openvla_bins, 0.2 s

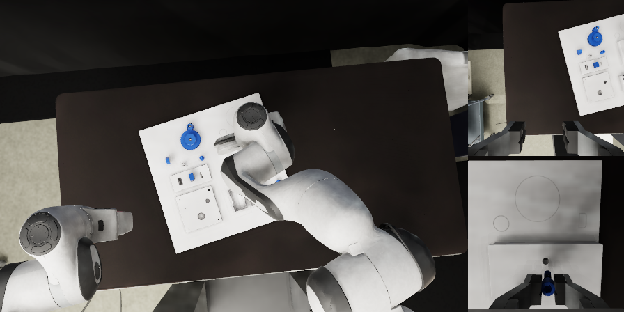R 48 -40 1239, 3 18 98, 95 -31 3, 12. L -324 154 983, -2 9 100, 100 -7 2, 37. Camera 1285, 0 -10 -99

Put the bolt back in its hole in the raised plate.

128 128 129 128 128 128 0 128 128 128 128 128 128 119
